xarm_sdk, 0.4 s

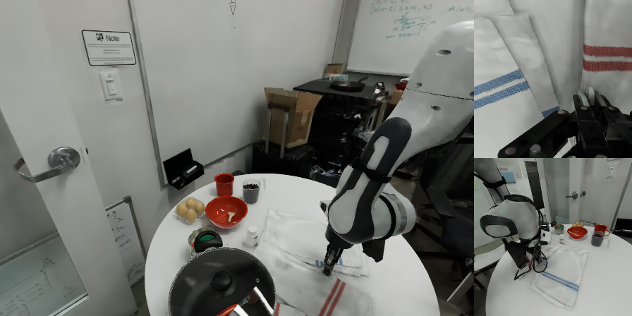R 501 -3 27, 2 14 -99, -1 99 14, 9. Camera 449 519 631, 53 -71 -46, -80 -60 1
arm.set_servo_cartesian([501.5, -3.0, 27.5, 172.0, 1.1, -179.5])
arm.set_gripper_position(91)

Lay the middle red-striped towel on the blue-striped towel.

arm.set_servo_cartesian([502.8, -52.2, 65.2, 172.1, 0.0, -169.6])
arm.set_gripper_position(0)
